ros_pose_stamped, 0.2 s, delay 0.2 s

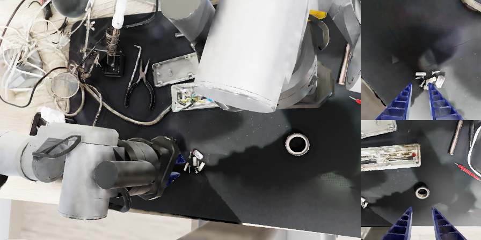R 262 -168 165, 0 0 -100, 1 -100 0, 31. L 150 65 43, 0 -1 -100, 93 -38 1, 27. Camera 179 -209 696, 10 38 -92, 3 -92 -38
right_pose: {position: {x: 0.2620, y: -0.1682, z: 0.1651}, orientation: {x: -1.000, y: -0.005, z: -0.002, w: 0.000}}
right_gripper: {position: 0.0307}
left_pose: {position: {x: 0.1495, y: 0.0654, z: 0.0434}, orientation: {x: 0.830, y: 0.558, z: -0.001, w: 0.005}}
left_gripper: {position: 0.0269}

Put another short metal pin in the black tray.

right_pose: {position: {x: 0.2619, y: -0.1684, z: 0.1650}, orientation: {x: -1.000, y: -0.006, z: -0.002, w: 0.000}}
right_gripper: {position: 0.0299}
left_pose: {position: {x: 0.1489, y: 0.0636, z: 0.0424}, orientation: {x: 0.830, y: 0.558, z: -0.001, w: 0.004}}
left_gripper: {position: 0.0275}
